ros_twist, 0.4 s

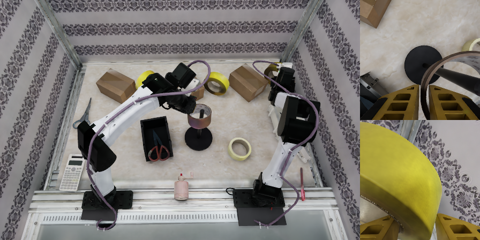R 524 -501 115, 73 -52 -44, -38 -85 37, 32. L 297 -28 236, 26 -39 -88, -53 -82 21, 7. Camera -169 3 961, 49 1 -87, -1 -100 -1

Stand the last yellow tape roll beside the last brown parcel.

right_twist: {linear: {x: -0.002, y: -0.004, z: -0.017}, angular: {x: 0.00, y: 0.01, z: 0.00}}
right_gripper: {position: 0.000}
left_twist: {linear: {x: 0.000, y: 0.003, z: -0.126}, angular: {x: 0.00, y: 0.00, z: 0.00}}
left_gripper: {position: 0.000}
